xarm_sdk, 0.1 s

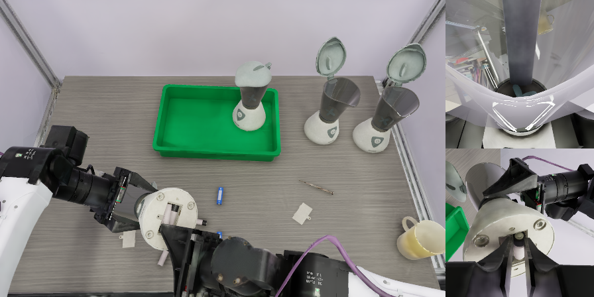R 140 93 317, 27 86 -43, -14 48 87, 13. L 208 142 253, -1 -74 -67, 89 -32 34, 61. Camera -3 7 850, 50 -1 -86, -1 -100 1
right.set_servo_cartesian([140.1, 93.1, 316.6, 116.5, 14.4, 169.6])
right.set_gripper_position(128)
left.set_servo_cartesian([208.2, 142.1, 253.4, 153.0, 41.4, 51.8])
left.set_gripper_position(578)

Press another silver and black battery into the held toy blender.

right.set_servo_cartesian([140.4, 87.5, 305.4, 117.7, 14.3, 166.1])
right.set_gripper_position(248)
left.set_servo_cartesian([204.8, 140.4, 253.7, 154.0, 42.2, 52.2])
left.set_gripper_position(203)
